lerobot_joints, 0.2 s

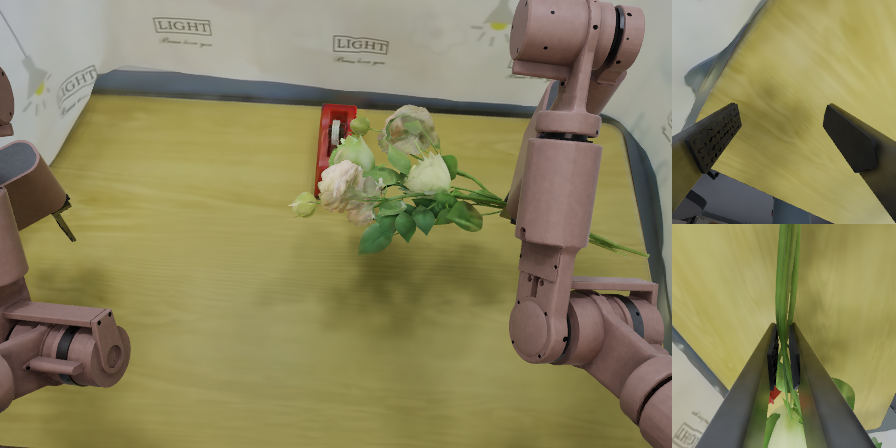R joints -37 111 99 -74 159 -124 -76, 510 -235 145, 1 6 -100, -97 24 0, 9. L joints -128 -106 86 -104 25 139 -28, 425 419 87, 1 1 -100, 65 -76 0, 82. Camera 66 -31 903, 47 4 -88, 8 -100 0
{"right_j1.pos": -37.3, "right_j2.pos": 111.5, "right_j3.pos": 99.4, "right_j4.pos": -74.0, "right_j5.pos": 159.0, "right_j6.pos": -123.8, "right_j7.pos": -76.4, "right_grip.pos": 11, "left_j1.pos": -127.8, "left_j2.pos": -106.4, "left_j3.pos": 85.7, "left_j4.pos": -103.6, "left_j5.pos": 24.7, "left_j6.pos": 138.6, "left_j7.pos": -27.8, "left_grip.pos": 100}

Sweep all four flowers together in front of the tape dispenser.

{"right_j1.pos": -34.7, "right_j2.pos": 112.6, "right_j3.pos": 100.6, "right_j4.pos": -71.0, "right_j5.pos": 158.5, "right_j6.pos": -123.7, "right_j7.pos": -84.1, "right_grip.pos": 0, "left_j1.pos": -127.8, "left_j2.pos": -106.4, "left_j3.pos": 85.7, "left_j4.pos": -103.6, "left_j5.pos": 24.7, "left_j6.pos": 138.6, "left_j7.pos": -27.8, "left_grip.pos": 99}
